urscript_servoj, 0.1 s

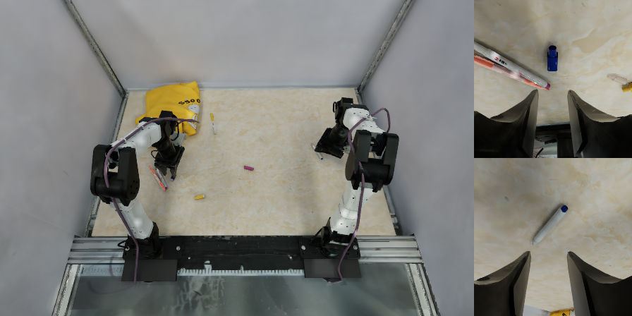R joints -9 111 81 -58 -1 115, 383 -330 57, 2 2 -100, -82 57 -1, 43. L joints -8 103 70 -58 -1 7, 278 269 57, -2 1 -100, -26 -96 0, 32. Camera -164 -20 961, 48 3 -87, 0 -100 -3
servoj([-0.1534, 1.9403, 1.4163, -1.0135, -0.0120, 2.0108]) # right
rq_move(132) # right
servoj([-0.1425, 1.7974, 1.2262, -1.0134, -0.0128, 0.1171]) # left
rq_move(164) # left

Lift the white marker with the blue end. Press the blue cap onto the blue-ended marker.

servoj([-0.1524, 1.9496, 1.4206, -1.0330, 0.0007, 2.0032]) # right
